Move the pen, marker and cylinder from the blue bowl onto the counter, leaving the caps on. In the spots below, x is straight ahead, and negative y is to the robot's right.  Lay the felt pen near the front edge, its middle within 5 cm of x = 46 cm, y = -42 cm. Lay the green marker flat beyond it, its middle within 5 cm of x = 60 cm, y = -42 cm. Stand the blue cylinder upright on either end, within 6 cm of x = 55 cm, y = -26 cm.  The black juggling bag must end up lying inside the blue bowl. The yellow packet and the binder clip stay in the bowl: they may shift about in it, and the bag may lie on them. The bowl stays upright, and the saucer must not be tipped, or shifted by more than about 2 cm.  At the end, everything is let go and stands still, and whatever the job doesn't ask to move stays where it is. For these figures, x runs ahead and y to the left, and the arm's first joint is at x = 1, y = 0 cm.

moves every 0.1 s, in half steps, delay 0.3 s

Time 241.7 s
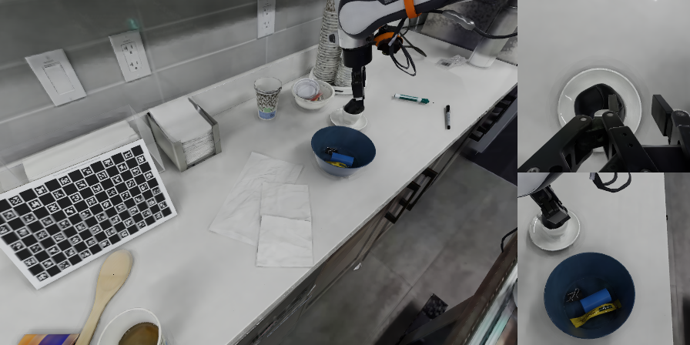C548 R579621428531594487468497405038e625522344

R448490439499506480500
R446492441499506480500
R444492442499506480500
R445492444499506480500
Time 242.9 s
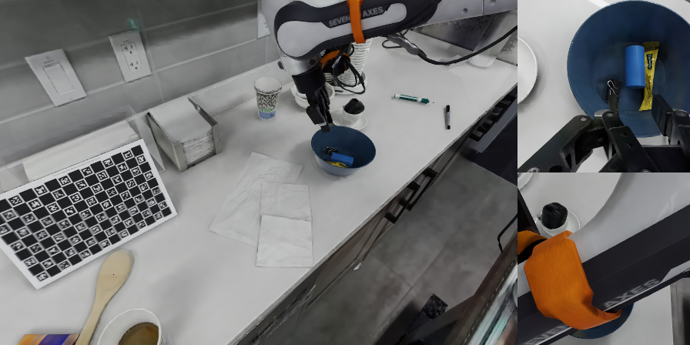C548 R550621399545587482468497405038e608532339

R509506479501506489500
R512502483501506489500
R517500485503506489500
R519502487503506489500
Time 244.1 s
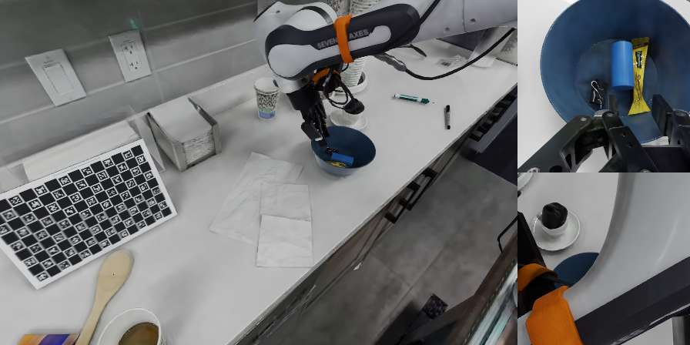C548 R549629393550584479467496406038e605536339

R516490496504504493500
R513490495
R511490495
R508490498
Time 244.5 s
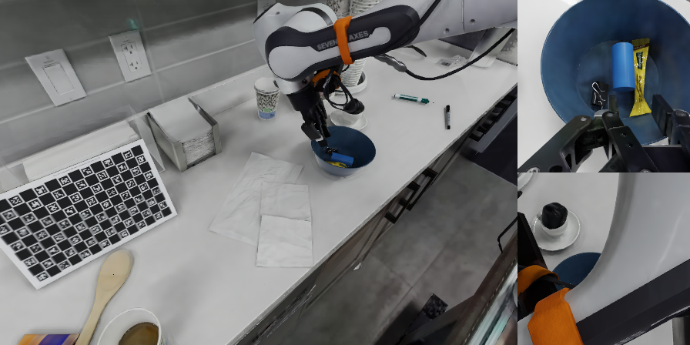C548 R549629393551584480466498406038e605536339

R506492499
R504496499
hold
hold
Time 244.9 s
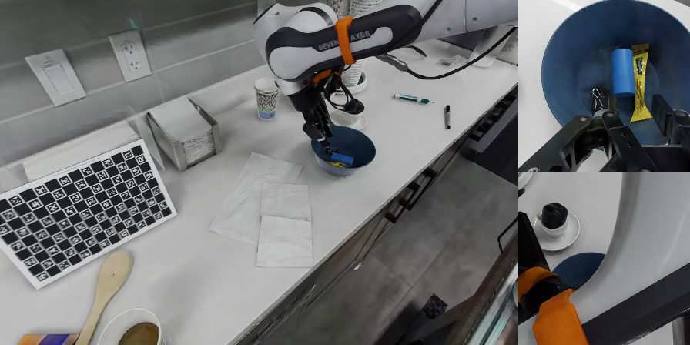C548 R550628393552583480465500406038e605535339

hold
hold
hold
hold
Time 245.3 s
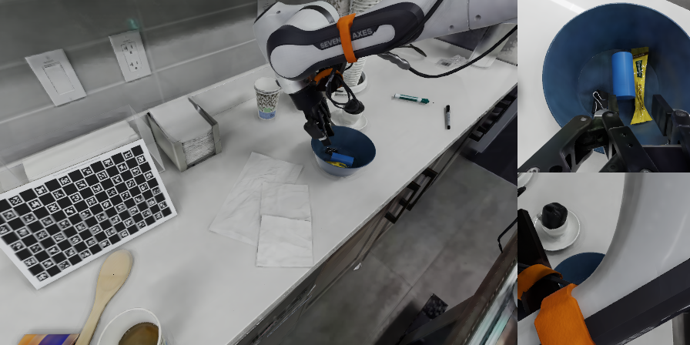C548 R551627393553583480464500407038e606534339

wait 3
R512512497502496510500
R525522494504494517500
R540546488504494516500
R551556481502494510500
R545550481501496506500
R536544487
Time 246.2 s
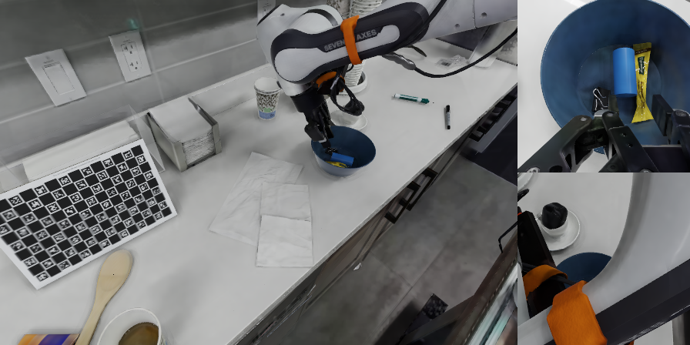C548 R551629393550584481465500406038e607533339

R527536493
R522520507
R519510518
R517502527
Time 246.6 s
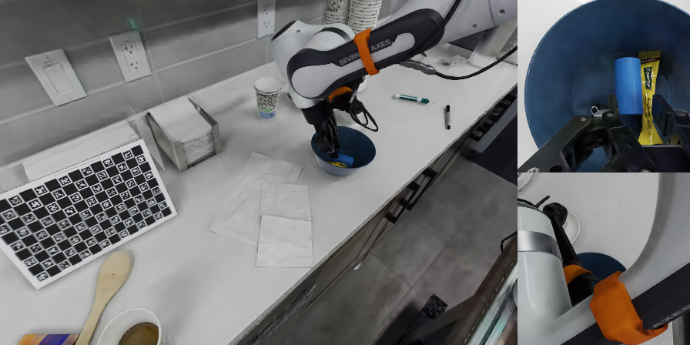C548 R558638390548586482466499406038e611527338

R514500532
R515506525
R513510519499496504500
R510512514499494504500
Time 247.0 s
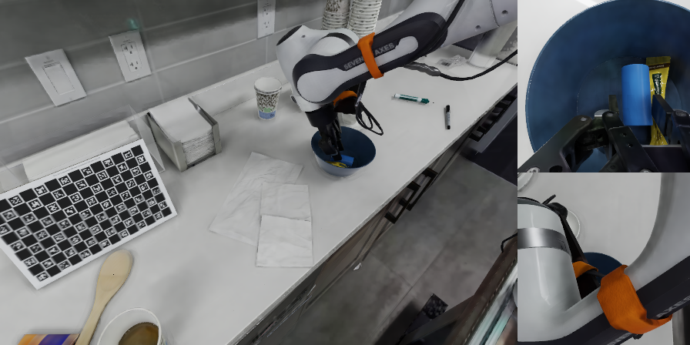C548 R561640391548586482466500406038e612526338

R511514510499494504500
R510516508501494504500
R510516508501494504500
R510514508501494504500
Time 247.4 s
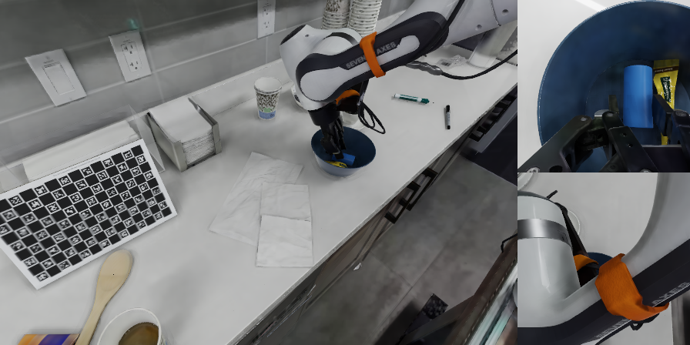C548 R563640393548586482465500406038e613526339

R510512508
R509508510
R507504511
R505502511
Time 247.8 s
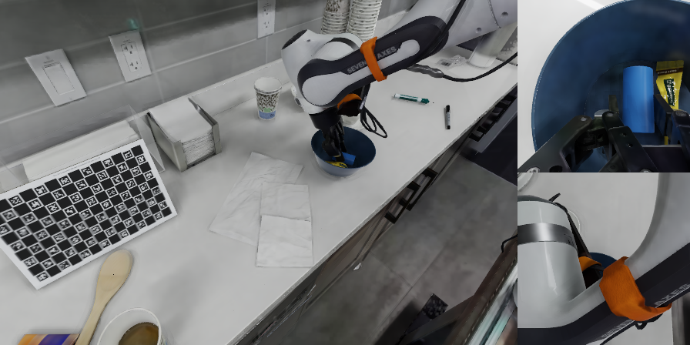C548 R564643392548586482465500406038e613526339

R503500512
R502500510
R501500506
hold
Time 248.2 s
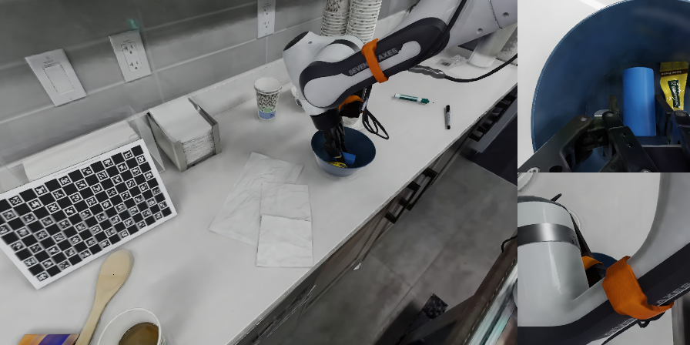C548 R564644393548586482466500406038e613526339

hold
hold
hold
hold
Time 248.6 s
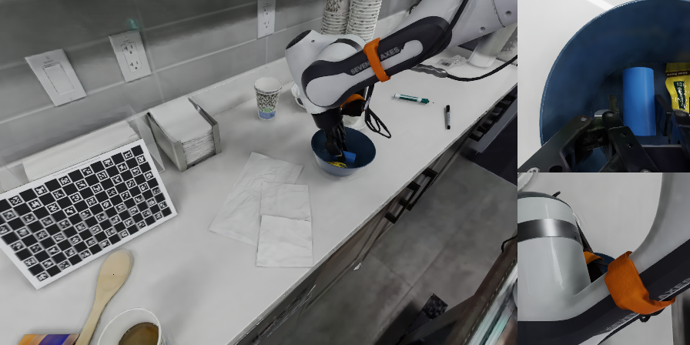C548 R565643394547587483467499405038e614525339

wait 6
R500500500500502500462
R500500500500502500462
R500500500500502500466
R498500499500502500470
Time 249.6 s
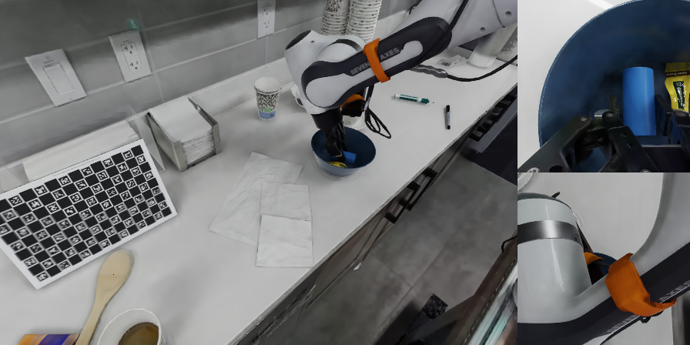C548 R565643394547587483468499405036e614525339

R498500499500500500470
R498500499500500500470
R498490499
R498478499
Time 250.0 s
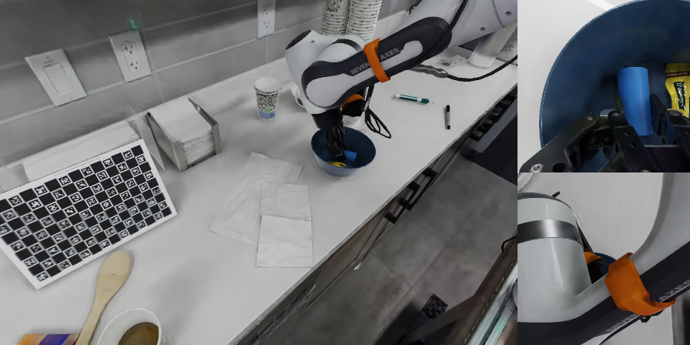C548 R565643394547587484468500405029e614525339

R500440500
R500406498
R503372495
R502352493
R502390491
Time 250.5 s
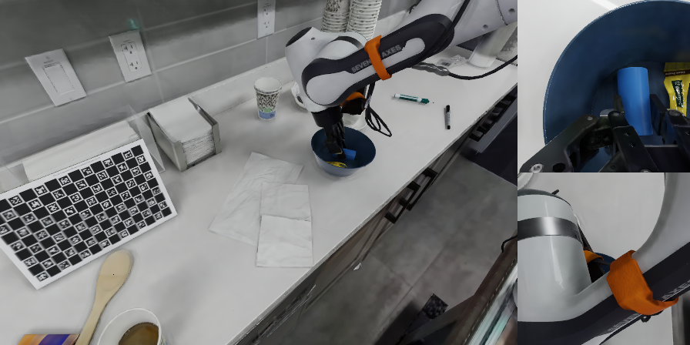C548 R564641394546587484468500405029e615524338

R501434489494500500490
R503476487491500498490
R503498487491500498490
R501502489491500498490
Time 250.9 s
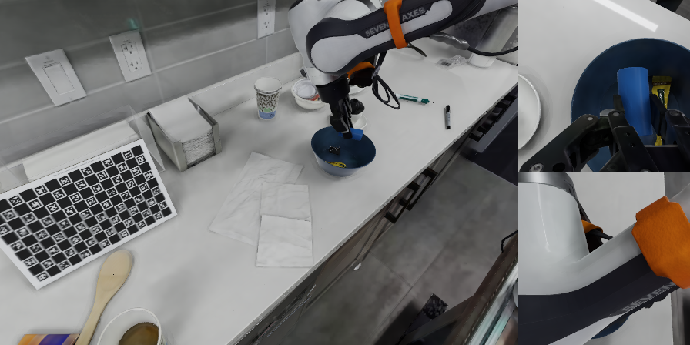C548 R564622395546588486467502405029e618518334

R501502489491500498490
R500500492493500498490
R497500497
R494498501
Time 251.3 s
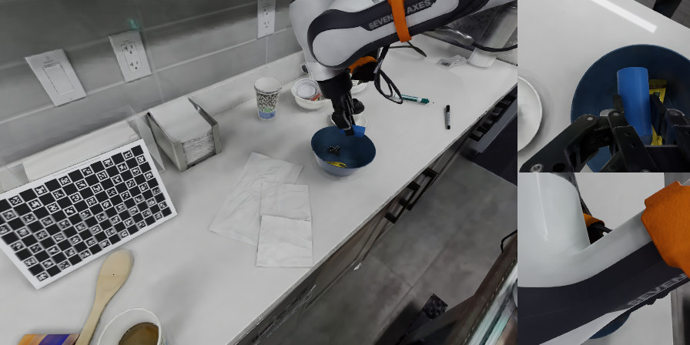C548 R565621395546587486468502405029e619517333

R495498503
R497500503
hold
hold
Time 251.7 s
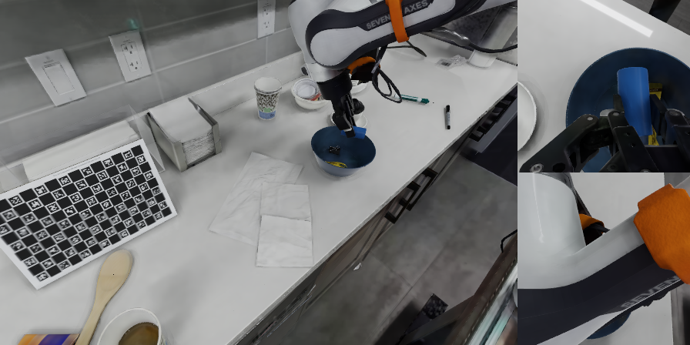C548 R565621393548586483468499405029e618518333

hold
hold
hold
hold
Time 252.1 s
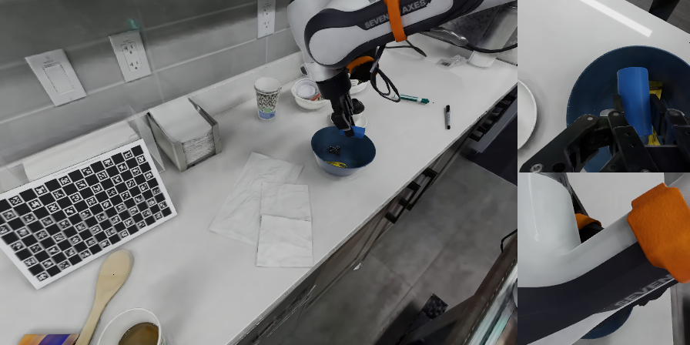C548 R565621394547586483468499405029e618519334

R515496511500498510490
R531492523501494520490
R551490539503490536490
R569486547505488546490
R583486545505486552490
R588486540507486552490
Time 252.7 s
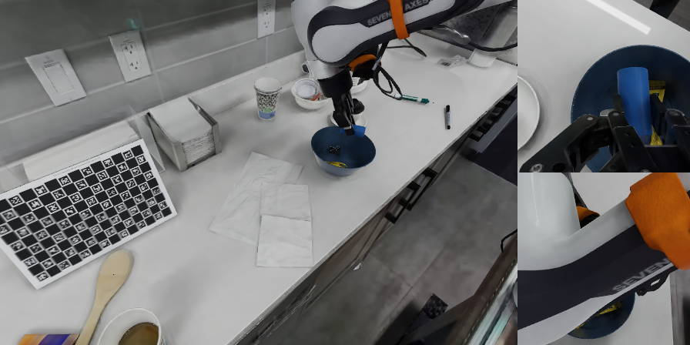C548 R566621396544588483469497405029e620517334

R589490535507484554490
R586496532509484553490
R584498532509484551490
R585500534509484551490
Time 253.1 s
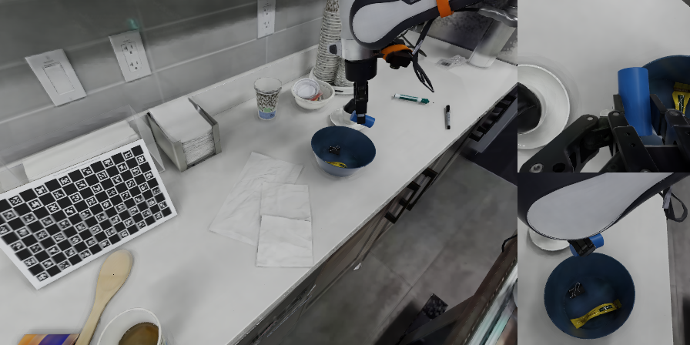C548 R575620407521596484476490403029e632509332

R583498537509486551490
R582498541511486551490
R581498544511486551490
R582498546512486549490
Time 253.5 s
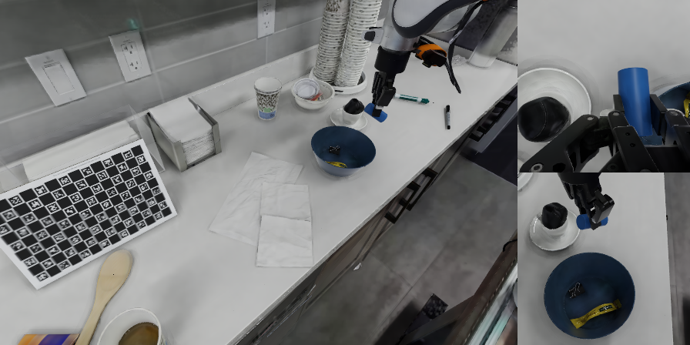C548 R587619414495599485487485402029e643504328

R580498548512486549490
R579500550512486549490
R579506550510486547490
R576510549506486548490
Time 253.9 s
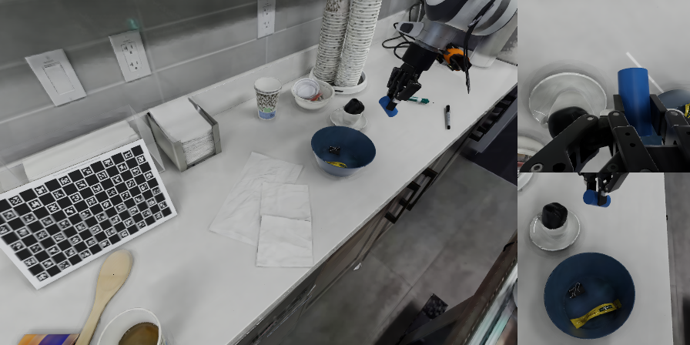C548 R598619422469594485499484401029e649503328

R573520554504484549490
R570528559504484549490
R562546559504484549490
R555560554503486547490
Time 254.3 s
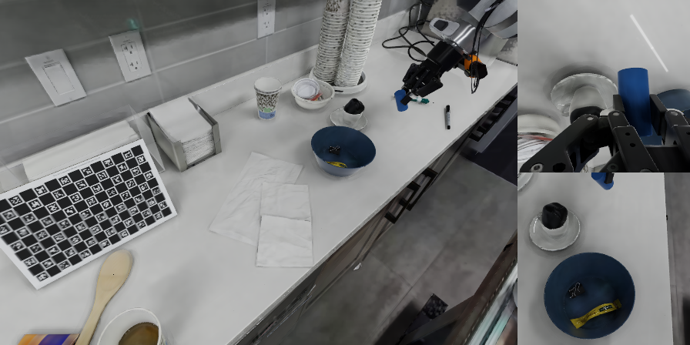C548 R610618429447583486509489401029e655505333

R535554541504490534490
R522556530503490528490
R509550520502490524490
R504546516502492524490
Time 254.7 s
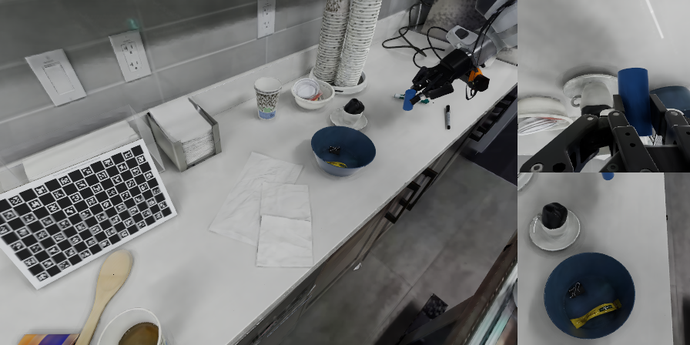C548 R619623436429568483518494402029e661513345

R506542515501494520490
R509538512502494518490
R508526508501496512490
R506522507501498506490
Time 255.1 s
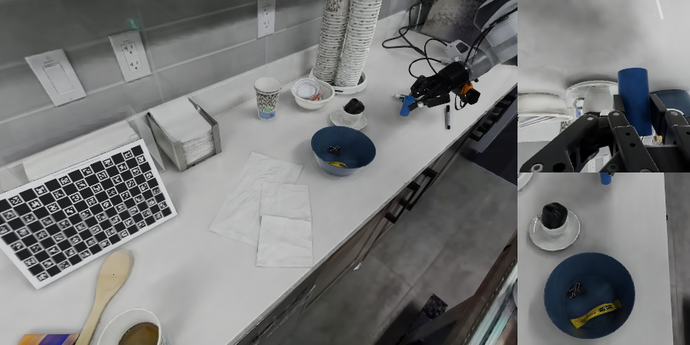C548 R621630438421558480523498403029e665521353

R503520503
R500520502
R502522500
R504524499
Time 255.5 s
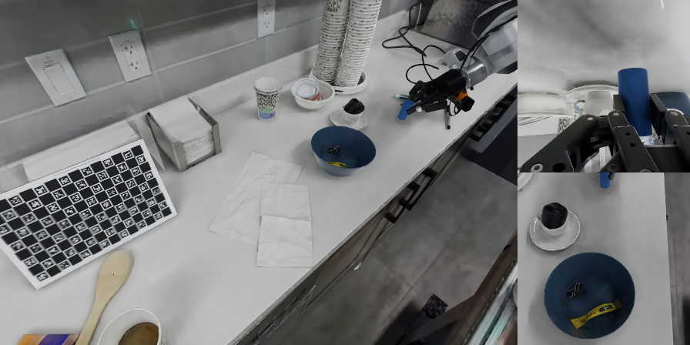C548 R622634439418553478525500403029e668526357

R504524499
R504520501
R504516501
R505512503
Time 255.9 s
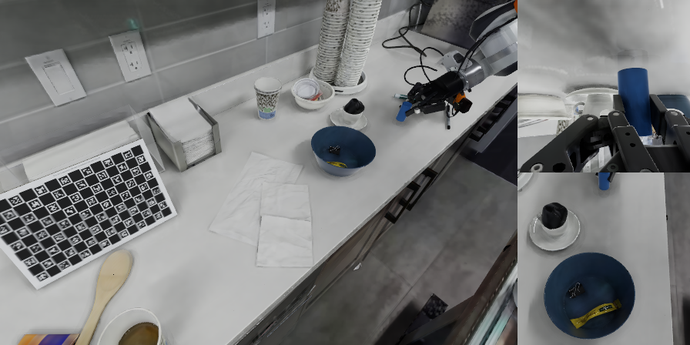C548 R621636439418552478526500403029e668528359

R504510501
R504510501
R504510501
R504510501
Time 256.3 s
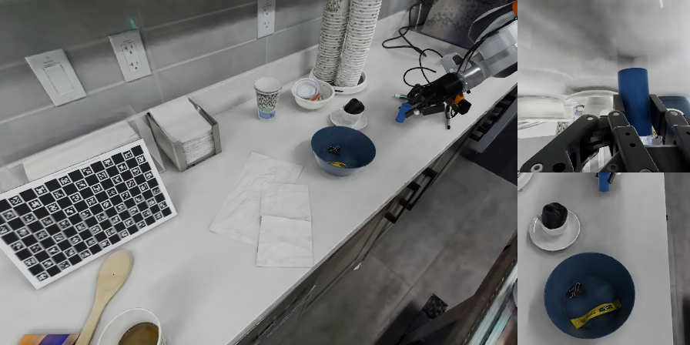C548 R621637439418552478526500404029e668528359

R504510501
R504508501
R502506501
hold
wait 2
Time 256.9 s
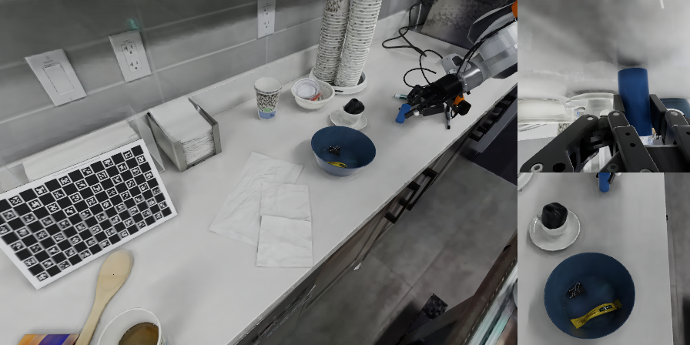C548 R622638440418552478526500403029e668529359

hold
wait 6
R500498498500500500540
R500498498500500500540
R500498498500500500540
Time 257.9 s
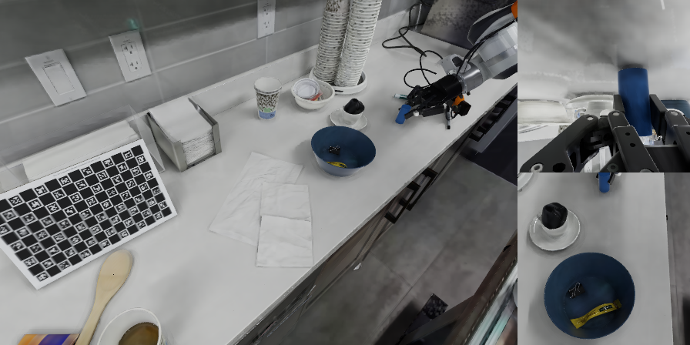C548 R622639440418553478525500403029e668529359

R500498498500500500540
R500464498500500498532
R500430498501500496522
R493406498506496482512
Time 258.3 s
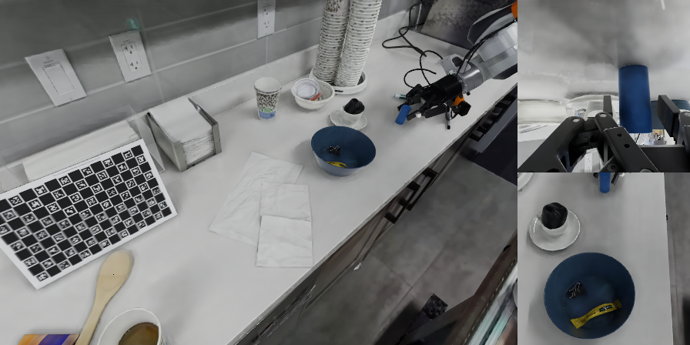C548 R622639440418553479525500403052e668528359

R488396493509492469500
R470406487512490456500
R454422483512490448500
R437450481513490445500
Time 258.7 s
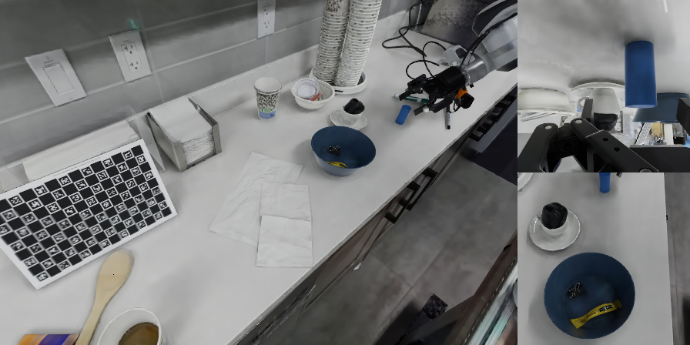C548 R621630441419555480526503404079e666524356

R429472481513490445500
R428492483514492447500
R429500487514492447500
R430502491516494449500
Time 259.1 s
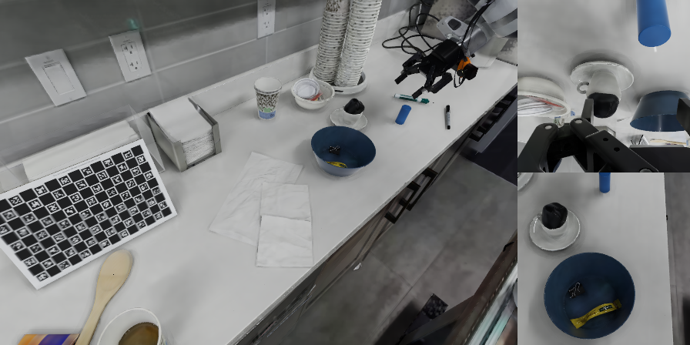C548 R612618441435574481533505406079e658514346

R431500495516494449500
R429498497518494448500
R434496500516494451500
R454496505514498464500
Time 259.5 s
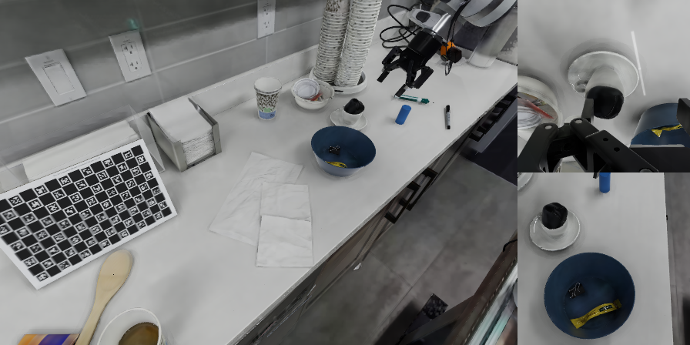C548 R598616439457589485541504409079e650510340

R464500513511500468500
R476506520509502471500
R479508524510502473500
R477512524508502475500
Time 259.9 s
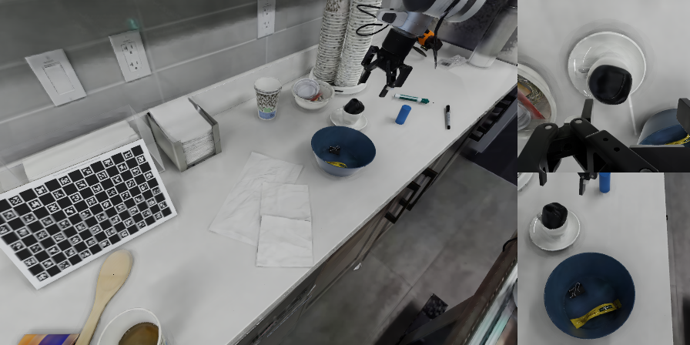C548 R587616436476596490547503412079e643509337

R480514526507502480500
R488520526506502482500
R495522528506504482500
R497524528506504482500
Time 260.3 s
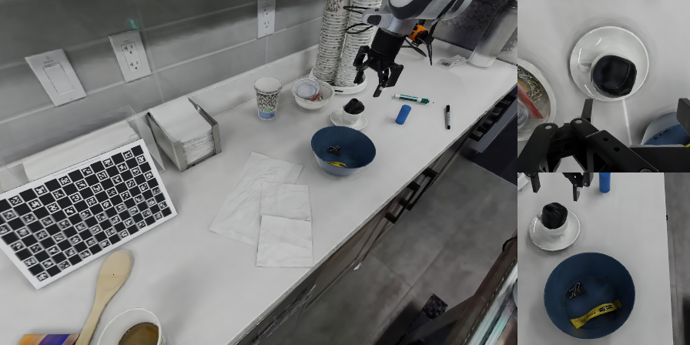C548 R581615435487599495549502413079e640509336

R497526528506504482500
R495526528506504484500
R497522528505504486500
R500516527505506488500
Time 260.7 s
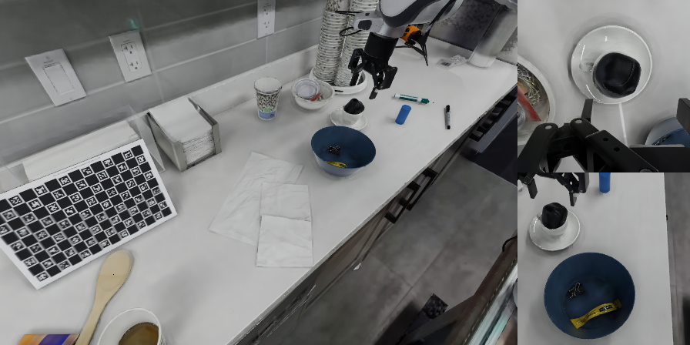C548 R580618435493600497551500414079e637510337

R503510528504506491500
R505508528504506493500
R505506528504506493500
R504506526502506493500
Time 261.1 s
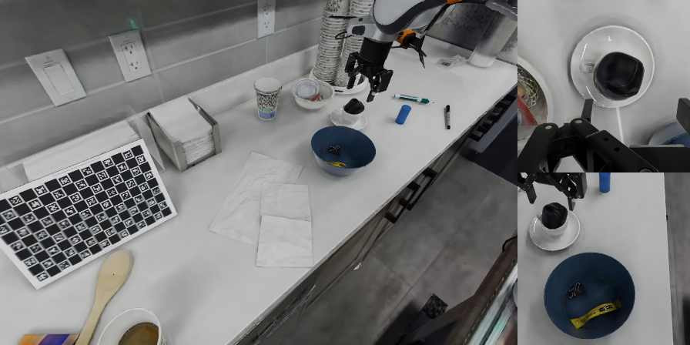C548 R578620435497600498551499414079e636511337

R501508520503504495500
R500506515
R500504506
hold
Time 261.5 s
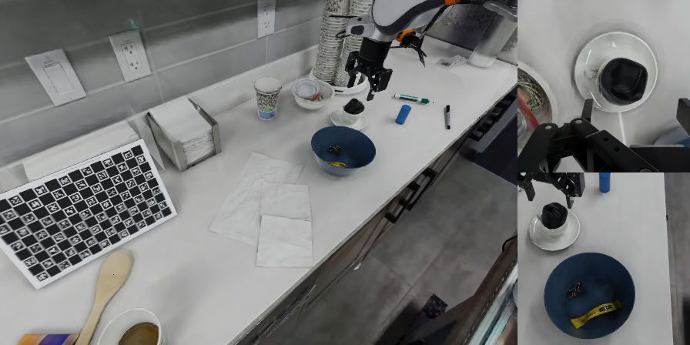C548 R579620437499600499550500413079e635512338

hold
R503496495
R503496495
R505498495
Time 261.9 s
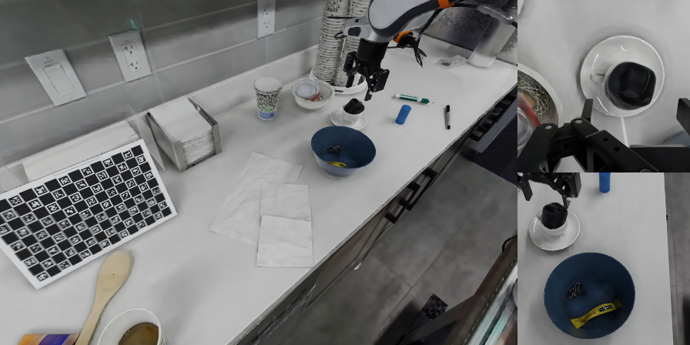C548 R579621439500600500549500413079e634514340

R503498495
R503498495
R502498493
R502498493
R503498495
R503496495
R501496496
R501496498
R501498498
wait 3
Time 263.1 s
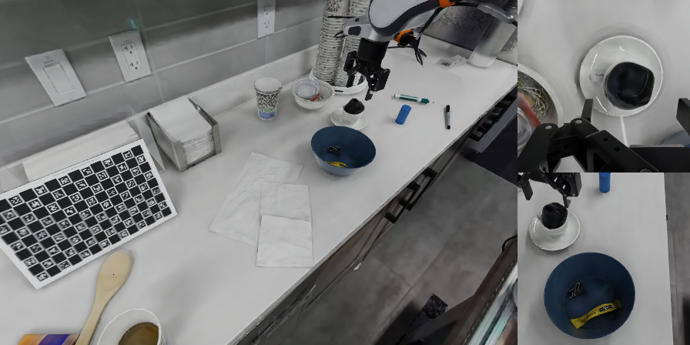C548 R579620438500600500549500413079e634513339

R503520497
R503536497
R502536500
R500540506
R495540514
R494540518
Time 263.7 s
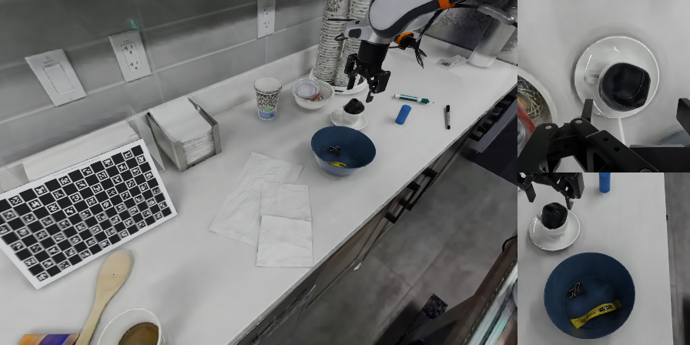C548 R580622437501600498549498413079e634513339

R495538520
R495534520
R495532520
R493532520
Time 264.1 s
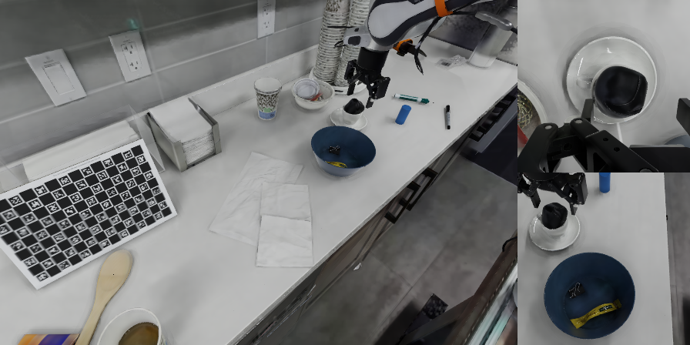C548 R580626436501600497549497413079e634514340

R493528520
R493526520
R494524518
R494520518
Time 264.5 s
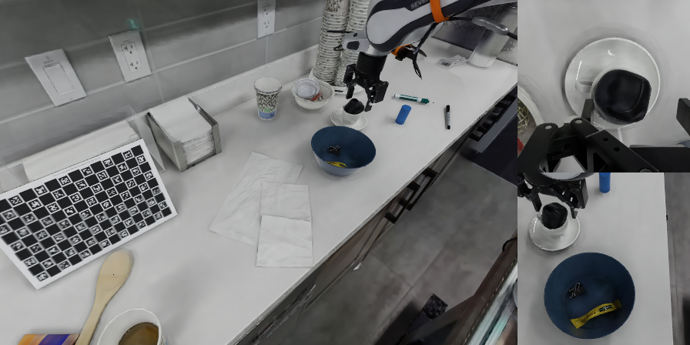C548 R580629436501600497549497413079e634515341

R494516518
R495514520
R495512520
R496512516
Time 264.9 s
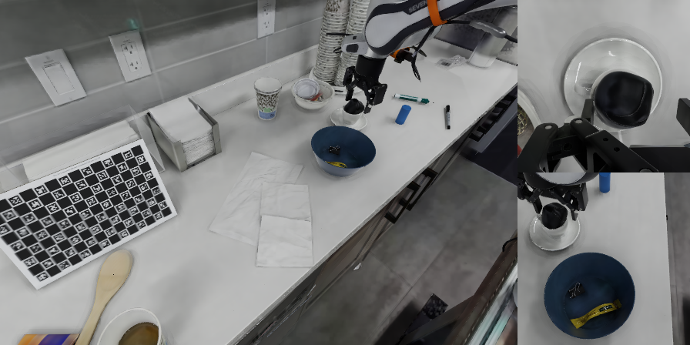C548 R580631436501600497549497413079e633515342

R497510511
R498504507
R497500505
R497496503
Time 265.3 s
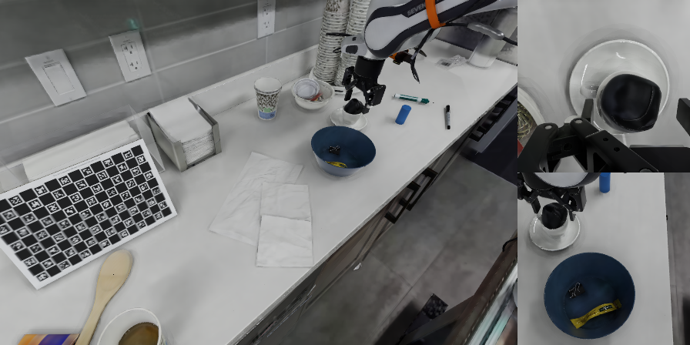C548 R580632437500600499549499413079e633516342

R497496503
R496496501
hold
hold
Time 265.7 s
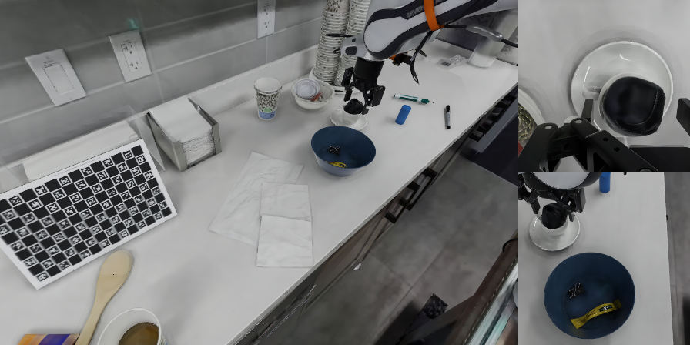C548 R580633438500600500549500413079e633516343

hold
hold
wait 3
R502500500498500499460
R502500500498500499460
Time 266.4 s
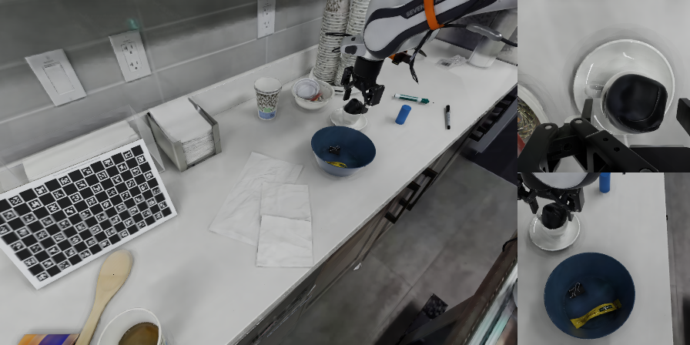C548 R579632438500600500549500413079e633516343

R501500498498500499460
R501500498498500500460
R501500498500500500460
R501502498500500500460
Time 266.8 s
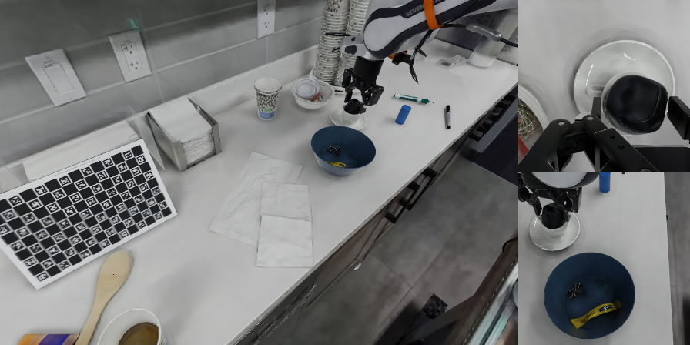C548 R579632438500600500549500413065e633517343

R501502498500502500460
R501502498500502500460
R501492498
R501482498
